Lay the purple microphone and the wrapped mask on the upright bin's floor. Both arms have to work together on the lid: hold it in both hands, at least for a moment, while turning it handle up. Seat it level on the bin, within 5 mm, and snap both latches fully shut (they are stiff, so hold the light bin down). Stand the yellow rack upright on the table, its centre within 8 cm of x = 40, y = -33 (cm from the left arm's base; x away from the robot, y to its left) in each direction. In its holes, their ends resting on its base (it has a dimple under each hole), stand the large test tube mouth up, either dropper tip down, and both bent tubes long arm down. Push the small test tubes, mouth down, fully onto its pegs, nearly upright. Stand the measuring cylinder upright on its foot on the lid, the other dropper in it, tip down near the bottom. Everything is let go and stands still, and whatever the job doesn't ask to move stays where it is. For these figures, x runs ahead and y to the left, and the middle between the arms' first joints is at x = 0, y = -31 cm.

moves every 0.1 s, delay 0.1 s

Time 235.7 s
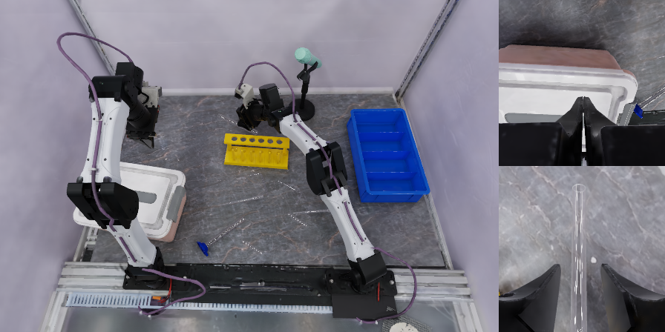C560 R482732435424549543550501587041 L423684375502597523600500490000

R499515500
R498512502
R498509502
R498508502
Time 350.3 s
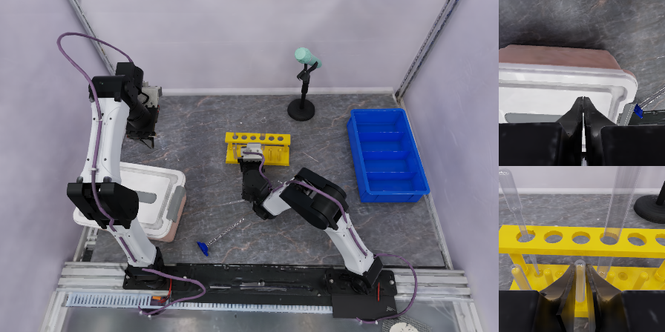C560 R495719396502495600600499498010 L423684375502597523600500490000

R500508500
R500507500
R500506500
R500504500
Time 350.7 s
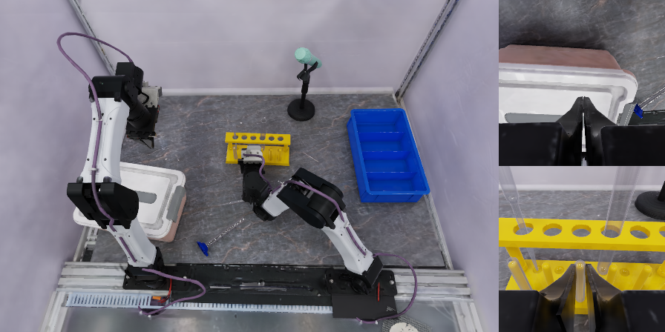C560 R495722395502495600600500498010 L423684375502597523600500490000

R500503500
R500503500
R500504500
R500503500
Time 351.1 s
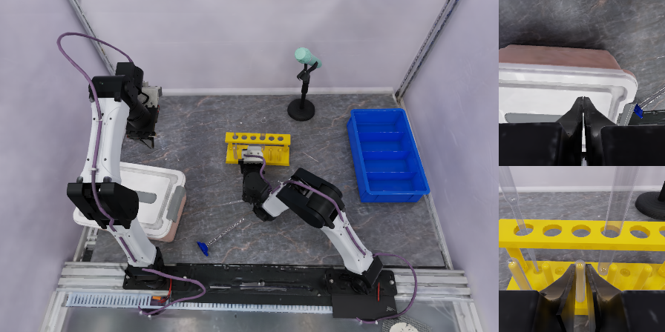C560 R495722396502494600600501498010 L423684375502597523600500490000

R500504500
R500503500
R500503500
R500503500
R500503500
R500503500
R500503500
R500500500500500500490
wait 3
R500500500500500500504
hold
hold
R500500500500500500490
hold
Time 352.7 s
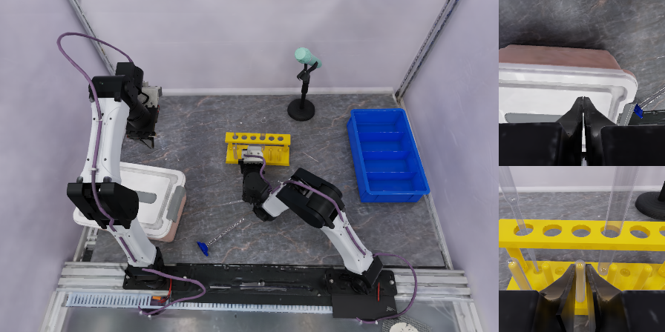C560 R495722396502494600600501498010 L423684375502597523600500490000

R500500500500500500514
hold
hold
R500497500501500501490
